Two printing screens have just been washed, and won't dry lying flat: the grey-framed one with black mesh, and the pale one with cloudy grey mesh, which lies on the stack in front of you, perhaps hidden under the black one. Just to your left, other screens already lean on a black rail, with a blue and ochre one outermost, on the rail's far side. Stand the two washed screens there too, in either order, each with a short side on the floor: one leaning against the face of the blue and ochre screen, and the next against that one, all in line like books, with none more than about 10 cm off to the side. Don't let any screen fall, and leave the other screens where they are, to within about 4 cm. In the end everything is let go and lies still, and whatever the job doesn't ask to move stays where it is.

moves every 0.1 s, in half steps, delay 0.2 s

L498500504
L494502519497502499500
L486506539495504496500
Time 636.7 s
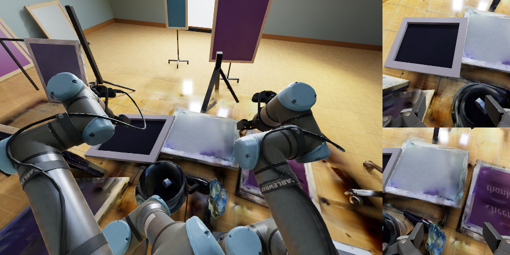C546 R569626367500588548600500499088 L426627371503589545600499496088

L478514564491504494500
L474524586490506492500
L475536608487506492500
L477554625484508491500
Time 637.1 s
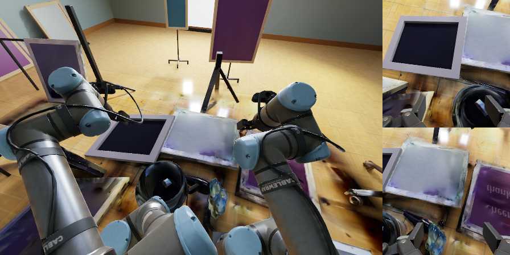C546 R569626367500588548600500499088 L423630381507591541600495494088

L485574640483508493500
L494596653481510494500
L507618661478510493500
L521642663478512493500
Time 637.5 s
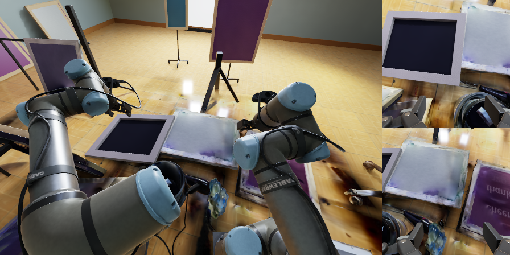C546 R569626367500588548600500499088 L420642406513594530599490489088

L537664659479512495500
L552682649479512498500
L566694634479510498500
L575700616480510499500
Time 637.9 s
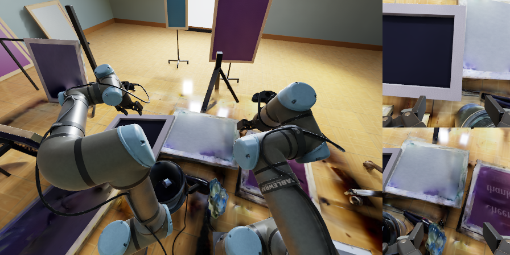C546 R569626367500588548600500499088 L425671435518597516597484484088

L579698596480510499500
L579688575481508501500
L573668556484508501500
L565642538490506502500
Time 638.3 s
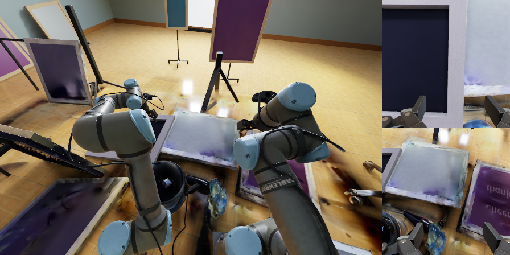C546 R569626367500588548600500499088 L439706454519598502596481480088

L549608525491506501500
L531568513
L513530505
L504508499
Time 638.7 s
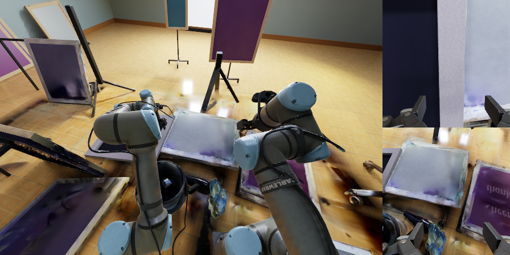C546 R569626367500588548600500499088 L449728460519598495596481478088

L500504500
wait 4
L503512501
L504524499
L506532498
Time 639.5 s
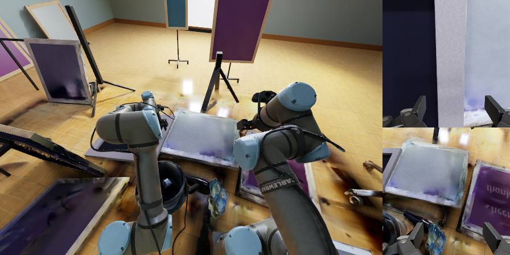C546 R569626367500588548600500499088 L449729460518598495596481478088

L505532497
L505530497
L505528497
L505526497
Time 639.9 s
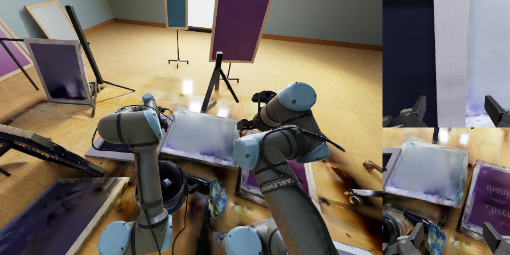C546 R569626367500588548600500499088 L450735459518598495596481478088

L505524497
L503522498
L503520498
L503516498
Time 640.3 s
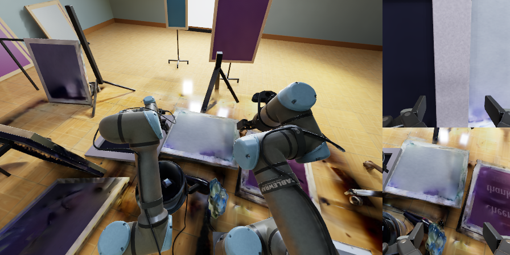C546 R569626367500588548600500499088 L451739459518598495596481478088

L503516498
L503514498
L503514498
L503512498
